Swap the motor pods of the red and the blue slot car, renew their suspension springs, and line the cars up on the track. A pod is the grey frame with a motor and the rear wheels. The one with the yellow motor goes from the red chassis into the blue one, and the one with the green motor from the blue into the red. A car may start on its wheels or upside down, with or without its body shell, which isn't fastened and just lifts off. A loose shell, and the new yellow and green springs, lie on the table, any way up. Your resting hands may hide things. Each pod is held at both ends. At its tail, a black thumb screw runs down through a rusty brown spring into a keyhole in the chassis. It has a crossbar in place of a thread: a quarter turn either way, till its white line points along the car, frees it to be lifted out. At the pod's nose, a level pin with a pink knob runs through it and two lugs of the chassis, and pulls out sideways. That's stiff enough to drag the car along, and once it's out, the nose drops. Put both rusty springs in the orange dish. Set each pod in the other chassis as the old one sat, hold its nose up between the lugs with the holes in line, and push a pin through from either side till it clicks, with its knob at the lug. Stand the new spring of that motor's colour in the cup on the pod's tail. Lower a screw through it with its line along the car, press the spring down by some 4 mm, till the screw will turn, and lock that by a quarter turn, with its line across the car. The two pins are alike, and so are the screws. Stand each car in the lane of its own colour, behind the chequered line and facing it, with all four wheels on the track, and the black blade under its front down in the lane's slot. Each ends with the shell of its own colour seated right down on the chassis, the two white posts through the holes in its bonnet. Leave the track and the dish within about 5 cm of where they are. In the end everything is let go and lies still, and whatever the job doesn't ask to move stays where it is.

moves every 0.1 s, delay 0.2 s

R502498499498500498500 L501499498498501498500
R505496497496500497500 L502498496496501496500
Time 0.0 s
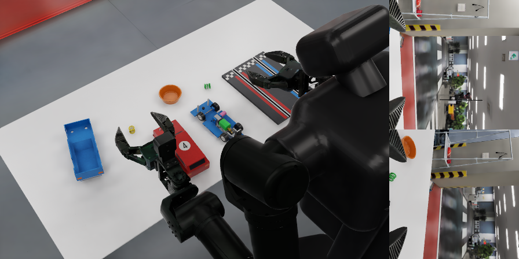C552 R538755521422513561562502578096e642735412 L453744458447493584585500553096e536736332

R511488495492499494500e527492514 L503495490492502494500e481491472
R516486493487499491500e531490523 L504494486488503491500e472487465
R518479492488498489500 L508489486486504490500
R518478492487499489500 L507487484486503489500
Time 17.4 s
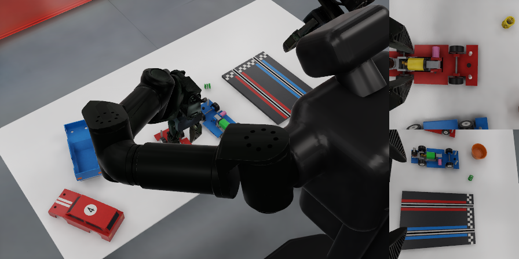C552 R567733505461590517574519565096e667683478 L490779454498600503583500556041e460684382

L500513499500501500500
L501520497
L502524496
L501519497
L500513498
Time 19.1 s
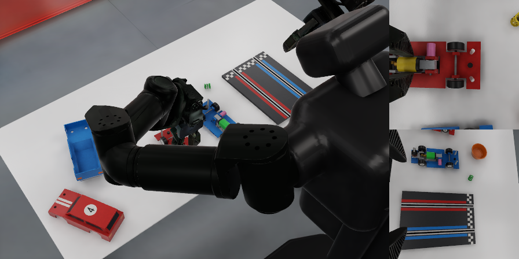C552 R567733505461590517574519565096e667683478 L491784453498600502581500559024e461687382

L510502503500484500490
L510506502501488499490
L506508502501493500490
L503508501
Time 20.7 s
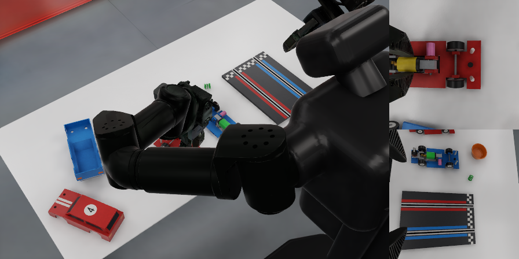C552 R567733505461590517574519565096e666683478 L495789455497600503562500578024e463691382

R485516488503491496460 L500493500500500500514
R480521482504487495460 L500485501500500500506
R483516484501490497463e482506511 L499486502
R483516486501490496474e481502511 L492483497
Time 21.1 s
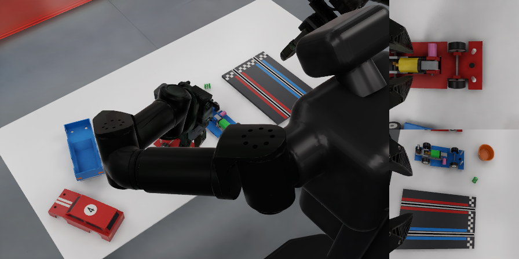C552 R564737502464592517568513572056e662688480 L495788454497600502563501578038e462690381

R483520487504488494485 L485479490
R482518483502488496494 L485480492
R484515485502490497500 L481485489
R484516487503490496500e478501510 L475489483e490484478
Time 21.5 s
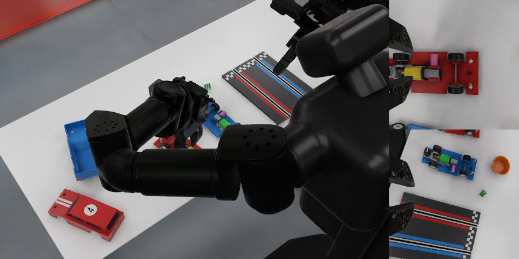C552 R557745495468593515556506583026e652692484 L492781451497600502562501578039e460687377

R482519483502488495500e476498512 L470489482e490484475
R489511491501492497500 L481492488
R487514488501490497500 L489495493
R482520485503486495500 L492495494
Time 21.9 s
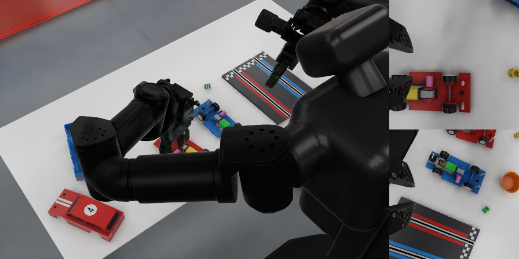C552 R551751490471595513543501590025e643694487 L482777445497600502562500578039e456682369

R484516484501489496500e475496509 L492496495
R486514487501489495500e476490511 L497498499
R486516490504484494500
R483518484502481494500
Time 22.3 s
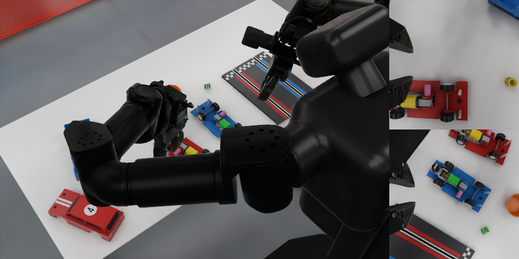C552 R545758484474596511528496596025e633695490 L479776443497600502562500578039e455681366

R485516485502482493500e463494506
R486514488502482494500e464490506
R487513490503481494500 Le499494501
R488512490502482494500 Le499494502
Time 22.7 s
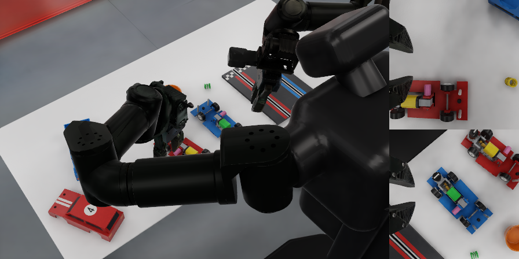C552 R540765479480598509502491600025e619694492 L479776443497600502562500578039e455680366

R488511488500482494500
R490508492501482494500e473472506
R492506494502481494500
R493506494502481495500
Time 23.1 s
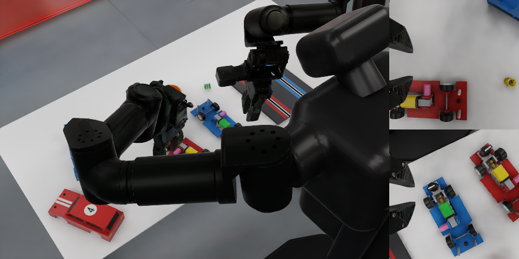C552 R536770475487599506475491596025e606691492 L479776443496600503562500578039e455679366

R495506493501483496500
R497504494500488497500e486472504
R498503496500490497500e485468503
R498503501501489496500
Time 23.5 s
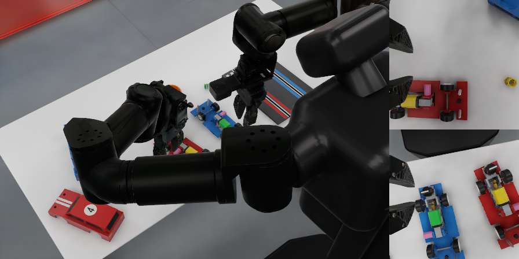C552 R533773472492600504452493587025e599682493 L479776443497600502562500578039e455679367

R497504499501488496500
R499504498501491497500
R499503498501494498500
R499503498500494498500e489482498
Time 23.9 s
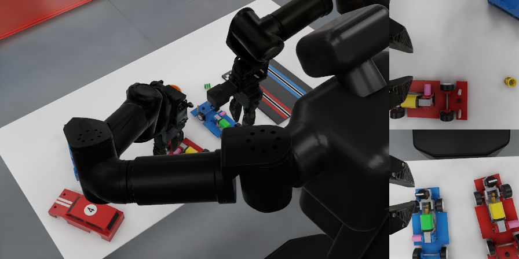C552 R531774471496600503439495579025e593672493 L479776443497600502562500578039e455679367

R499502498500496499500e492484498
R501500504
hold
hold
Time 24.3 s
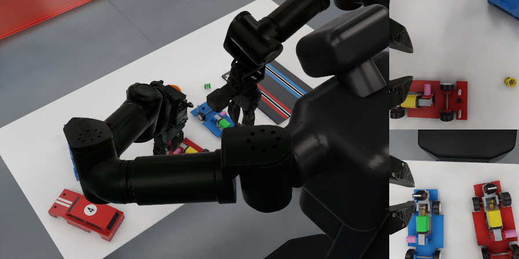C552 R531775470497600503434496575025e590668492 L479776443497600502562500578039e455679367

hold
R499506500
R498510501
R499512501
R500509500
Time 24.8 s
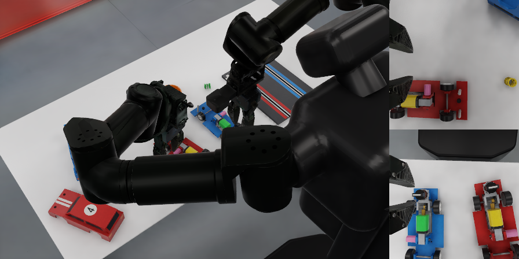C552 R531776471497600503434496575025e590668492 L479776443497600502562500578039e455679367

R500508499
R500508499
R500509499
R500508500
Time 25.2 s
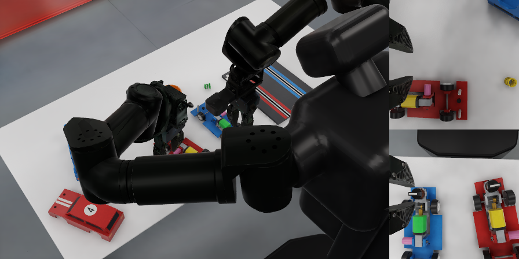C552 R530780471497600503434496575025e589670492 L479776443497600502562500578039e455679367

R500505500
R500503500
R500501499
R501501499499500500476
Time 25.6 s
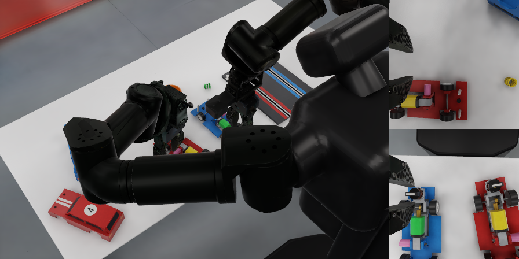C552 R530782471497600503434496575025e589671491 L479776443497600502562500578039e455679367

R500501499499500500476
R500501500500500500484
R500500500500500500495
R501500500500481499494
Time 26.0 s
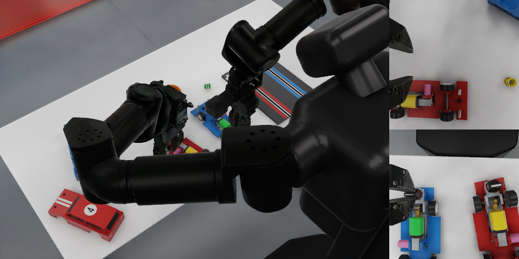C552 R530782471497600502434497575007e589671491 L479776443497600502562500578039e455679367

R500500500501462499494
R505500500502455498494
R507501502502456497494
R507501504503457497494
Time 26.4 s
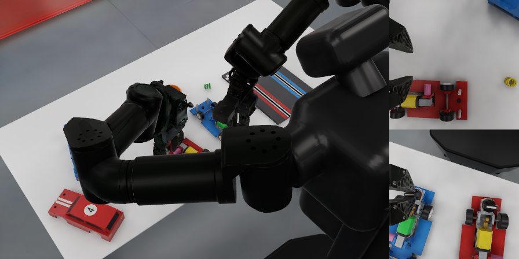C552 R528782470496600501412496547007e588664491 L479776443497600502562500578039e455679367

R506500504503457498494e503487500
R506500504502457498494e505494502
R504501503501458498494
R503500505502462498494
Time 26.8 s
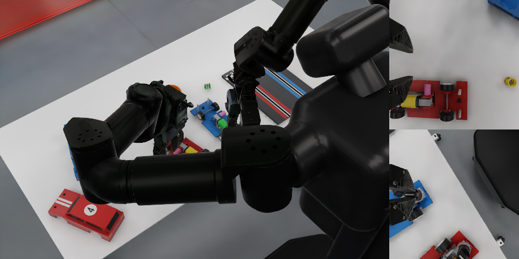C552 R529782470497600502402497481007e586655490 L479776443497600502562500578039e455679367

R502500505502465498494e497501499
R501500504501481498518e502506502
R499501501499497500518
R500500499500500500515
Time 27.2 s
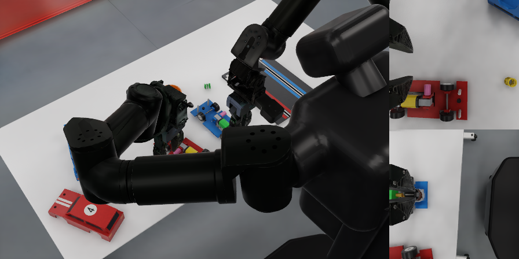C552 R530782471498600503425501433008e585653490 L479776443497600502562500578039e455679367

R500499500500500500507
hold
hold
hold
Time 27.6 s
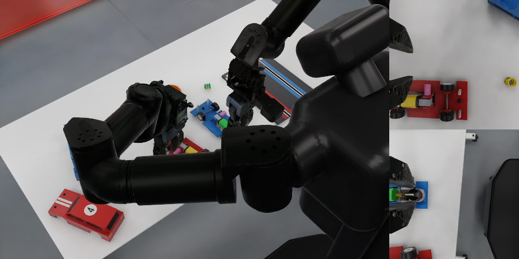C552 R530783471498600503426500432023e586654490 L479776443497600502562500578039e455679367

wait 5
R500490500
R500480500500501501500
R498473506497507504500
R498472511495513506500e535494512
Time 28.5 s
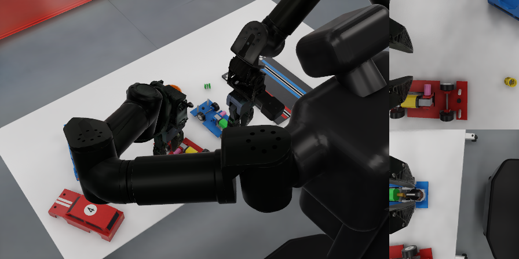C552 R530780471498600502426500433024e588653491 L479776443497600502562500578039e455679367

R497481516494516506500e536503512
R496492513492516506500
R497499514492516506500
R498501516492517506500
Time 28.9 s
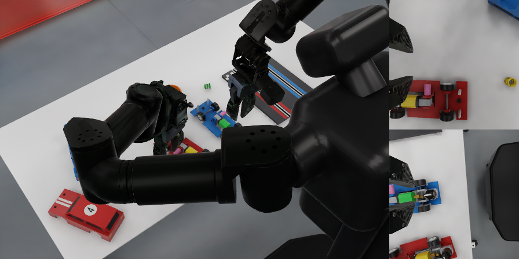C552 R529771475490599495415489448024e599650494 L479776443497600502562500578039e455679367

R498501515491517505500
R498501515491516505500
R498501514490516505500
R499502514490516504500
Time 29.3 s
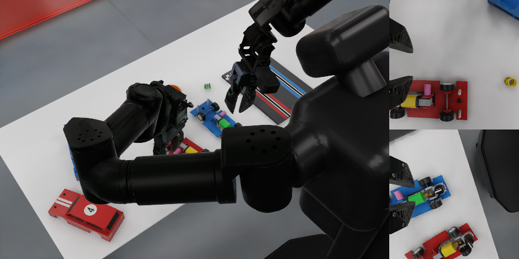C552 R528770481480597486407477472024e608654497 L479776443497600502562500578039e455679367

R498502514490516503500 L506500505
R498501513489515503500 L512500510501501501500
R499502511490513503500e514516501 L520501516502502502500
R499503510492512502500e512515501 L526503520503503502500
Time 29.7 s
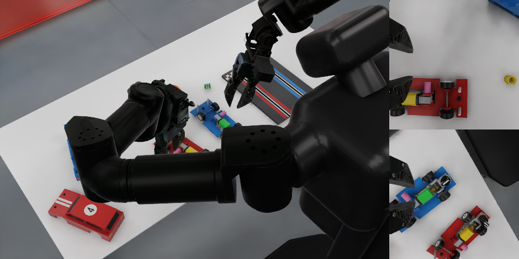C552 R526770486470593477405469498024e615659498 L480776444496600503562500578039e456680368

R499503507492510501500 L528503521503504502500
R499504507492509501500 L527503521502504502500
R500505506492509501500 L528502522502503502500
R501506505492509501500 L528502523502503503500
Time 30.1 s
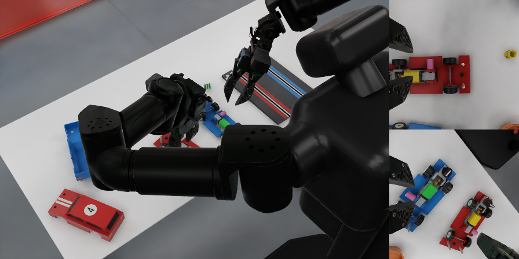C552 R525771490463588471407467518024e619664498 L490776453493600507566499575039e458682377

R501505504495506501500 L518502514502502502500
R501506504495506501500 L518503514502502501500
R499506502493508501500 L522503519502503502500e513501524
R500509504492509500500 L529503522502504503500e517501530
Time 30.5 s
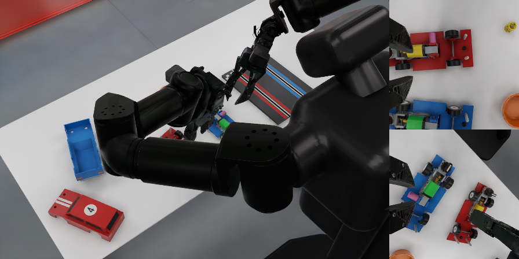C552 R525772492458585467411468531024e620668498 L500777461490599511568499573039e462684386

R501507502494505500500 L516502514501502502500
R501507502494505500500 L515502514501502502500
R500507502492507500500 L520502520502502503500
R501509503492507500500 L527502521502503503500
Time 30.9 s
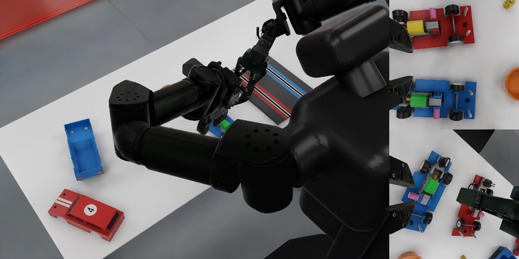C552 R524774493454581463415471543024e621671498 L509778469488598514571499570039e468685395

R500508501495505500500 L517503513
R500508501494505499500 L513503510501501501500
R499507501492506500500 L512503511501501502500
R500508502493506500500 L513503509501502502500e512498513
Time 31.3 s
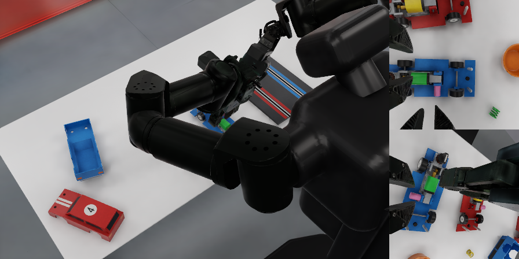C552 R524776494450576459419476554024e621675497 L517778476485598517574500568039e474686403

R501507500494505499500 L509503507e509497510
R500504499496502500500 L503501505
R500506500494504500500 L501500503
R499508501491506499500
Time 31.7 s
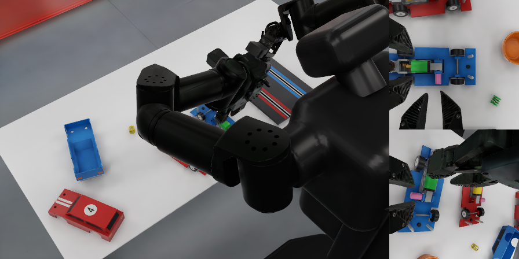C552 R524778495447573457424481562024e620679496 L522779480484597518575500566039e478686408

R500510501491506499500
R500507501494504500500
R501507501494504499500
R499507501492506499500
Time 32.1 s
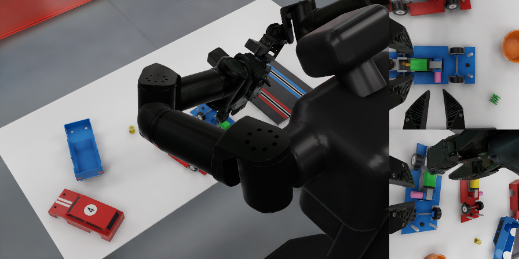C552 R524780496443568453429489570024e619684495 L522779480484597518575500566039e478686408

R499507500494504499500
R501506499497501499500
R499502498e501506498 Le500495502
R500501498 Le500495502
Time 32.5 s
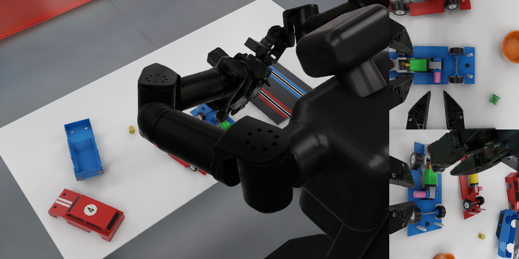C552 R524782497441564451434496575024e618687494 L522779480484597518575500566039e478686408

hold
R501501498
hold
hold
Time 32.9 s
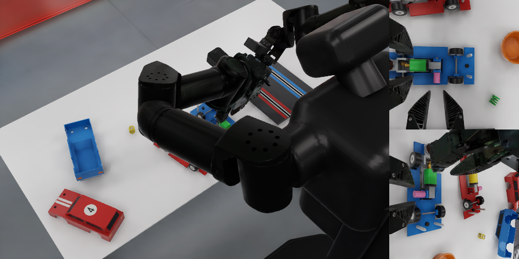C552 R523782497441564451434496575024e619688494 L522779480484597518575500567039e478685409

hold
hold
hold
L499506501
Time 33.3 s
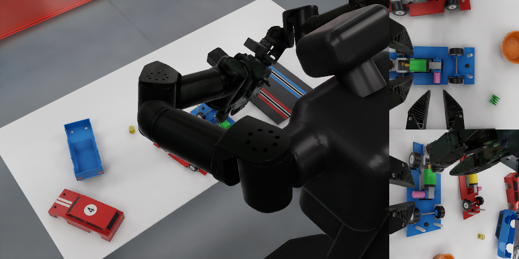C552 R523782496441564451433496575024e619688494 L522779480484597518575500566039e479685409

L499512502
R496506497 L498520503
R491510493 L498525503
R487513490501500500500 L497521501
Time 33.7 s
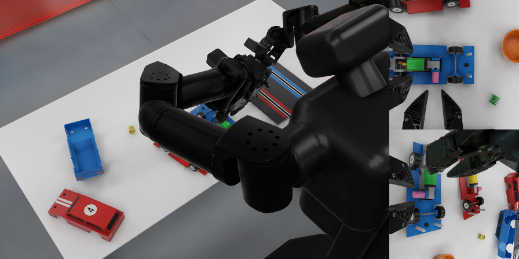C552 R523783496441564451434497575024e618689494 L522781481484597519575500566039e479686409

R486513490 L497515500e503514496
R492509493 L499507500e501511495
R496505496 L501503499
R498502499 L499500501501499500473
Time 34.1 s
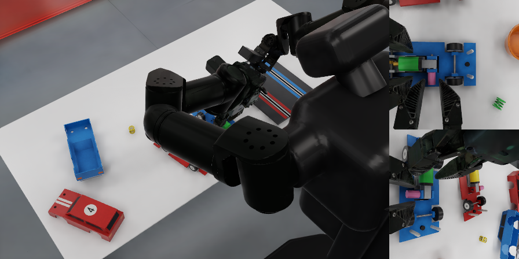C552 R519787493441564451434496575024e615692493 L521788482483597518575500566039e482690409

L498501501501499500473
R499500499500500500477 L498501500500500500479
R499500500500500500477 L499501500500500500489
R499500500500500500485 L499501500500499500489
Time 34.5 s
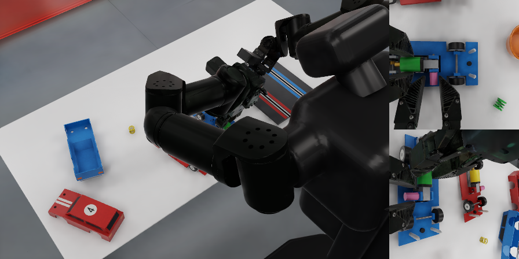C552 R519788492441564451434496575020e614692492 L521789482483597519575500566024e482691409

R500500498500500500489 L499501500500499500489
R500500499500500500489
R500500499500500500489
R501500500
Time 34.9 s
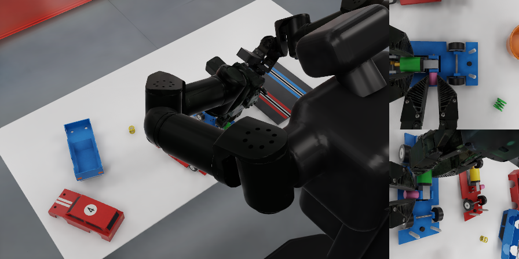C552 R518788493441565452434496575012e614692492 L521789482483597519574500567024e482691409

R502500500
R505500503
R508500506
R511500509
R512501511 L497501499e499505496
R512501512 L495501498e498505496
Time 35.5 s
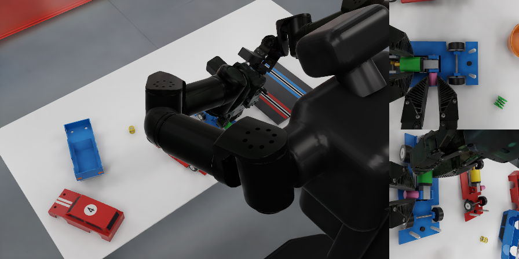C552 R520788493441564451434496575012e615692492 L522788483484597519575499566024e482691409

R507501508 L497501499
R506501506 L497501499
R507501506 L498501499
R507500507 L498501499
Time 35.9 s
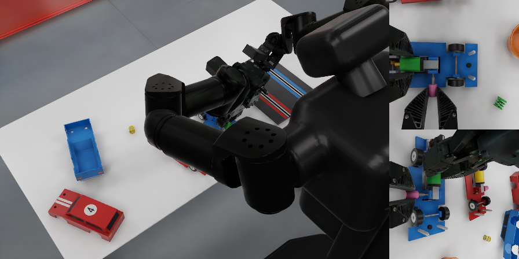C552 R523788496441564451434496575012e616693492 L522788483484597519574499567024e482692408

R507500508
R506500509
R503500507
R501499505 L502501499
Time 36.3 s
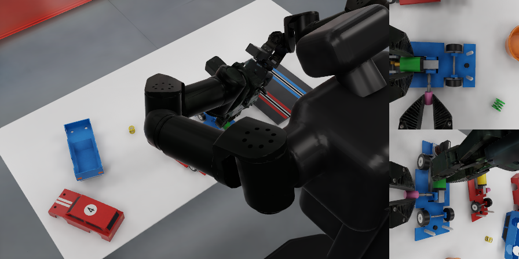C552 R526788497442564451433496574013e617693492 L521788483483597519574500567024e482692408

R500499505 L502500499
R500499504
R499499504
R499499504
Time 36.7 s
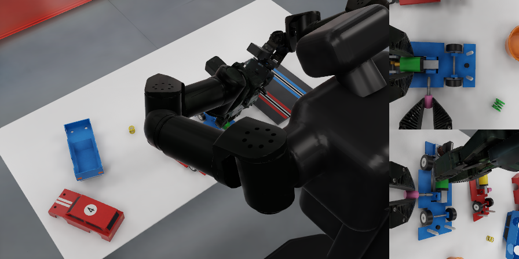C552 R526788498442565451433496574013e617693492 L521788483483597519574500567024e482692408

R500499503
R500500502
hold
hold
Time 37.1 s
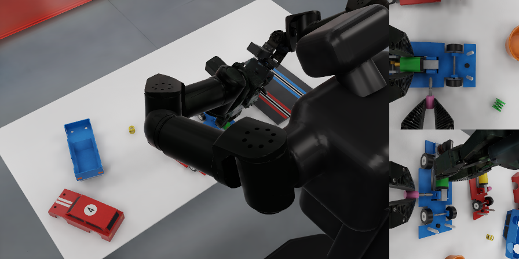C552 R526788499441565452434496575013e617693492 L521788483483597519574500567024e482692408

hold
R506500495 L501498499
R512499490500500499490 L501496499
R523500483501501497490 L501492500
R527499479501502496490 L501487502
R529498476500501496490 L501484505
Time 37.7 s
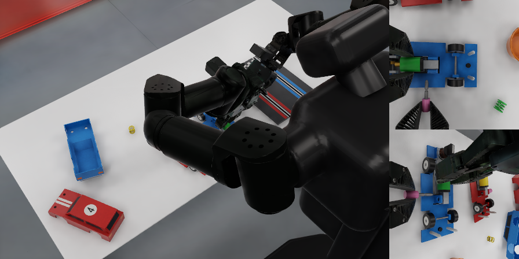C552 R529788497441565453435496576013e622691493 L521788481483597518574501567024e481692408

R528497476501501497490 L500479506502501499490
R529497476501501497490 L499476505
R530498475500502497490 L498473505501502500490
R519498484e524496494 L500480506
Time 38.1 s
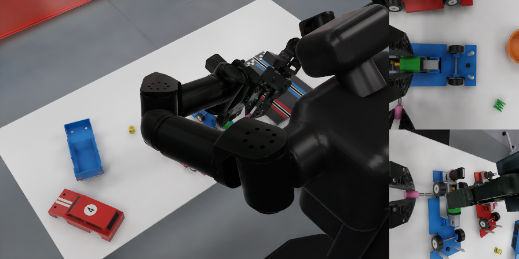C552 R541788488443569456437498578013e634683494 L520784480484597517575501566024e480690407

R519500484500501497490e522498493 L488482502501506500490
R521501482501501497490 L476481496499511500490
R522502480500501498490 L471480498499510500490
R514506488 L471486497500509500490
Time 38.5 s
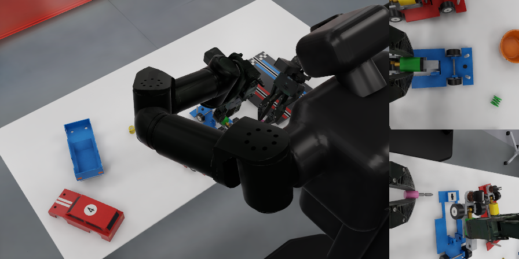C552 R550788482445572458439499579013e644681492 L517778479485597517580502560024e476686405

R507511494 L467492495500509501490
R504514496 L464495493499510501490
R504511496 L477494498500506501490
R503505497 L475494499500507501490
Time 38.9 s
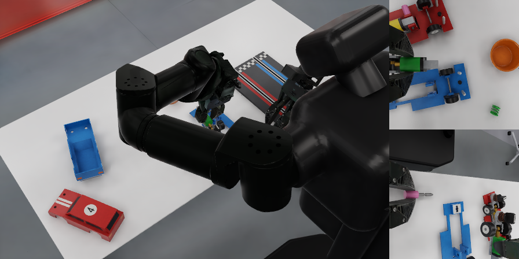C552 R554790478445573459440500580013e648680490 L505775474488598516588503548024e469679400

R501502498 L472495495499511500490
L463494495499510501490
L466494495499512501490
L465495494499514501490e494492493
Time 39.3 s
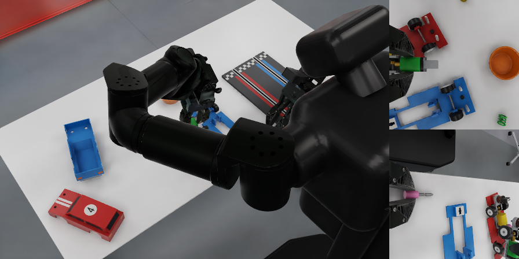C552 R555792477445573459440500580013e647681490 L494775471490598514594505535024e466675396

L473494497499510501490e496495494
L476494498499511500490
L473494497499517499490
L466493496499518500490
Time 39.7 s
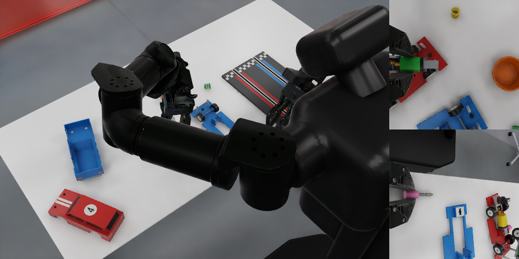C552 R555792477445573459440500580013e647681490 L482775466492599513598506517024e464672394

L466493495499517501490
L469494494499518500490
L470494494499518500490
L475496494498518500490
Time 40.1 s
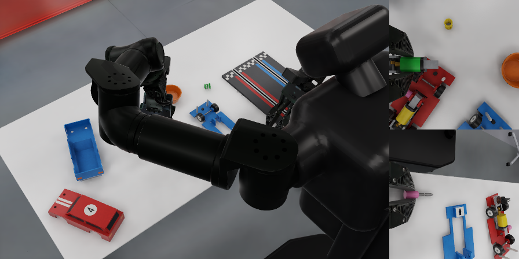C552 R555792477445573459440500580013e647681490 L468775462496599511599506489024e463669392

L479499495498519499490
L483502497499519499490
L486505498499519500490e497498494
L492508499499519499490e498501495
